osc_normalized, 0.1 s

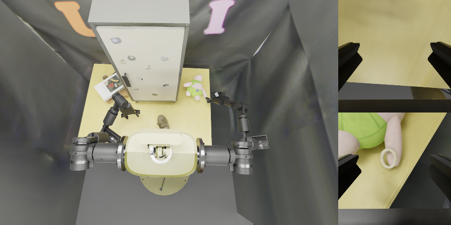R 550 -403 92, 55 34 -76, 53 -85 0, 78. L 323 267 128, -12 -13 -98, 22 -97 11, 78. Camera -47 -27 1421, 31 -1 -95, 2 -100 1

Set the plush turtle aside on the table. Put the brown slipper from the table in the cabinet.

[0.000, 0.000, 0.000, 0.000, 0.000, 0.000, -1.00, -0.011, 0.001, -0.011, 0.000, 0.000, 0.000, -1.00]
